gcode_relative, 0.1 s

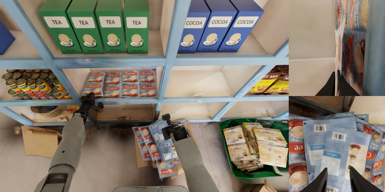R 474 -99 -31, 41 14 -90, 34 -94 1, 31. L 707 389 43, 98 -15 -12, -13 0 -99, 3. Base. Camera 159 58 833, 56 -2 -83, -1 -100 2

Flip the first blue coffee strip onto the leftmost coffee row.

T1 G91 G1 X0.0 Y0.0 Z0.0 A0.0 B0.0 C0.0 S31.3
T2 G91 G1 X0.0 Y-1.2 Z0.0 A0.0 B0.0 C0.0 S0.0
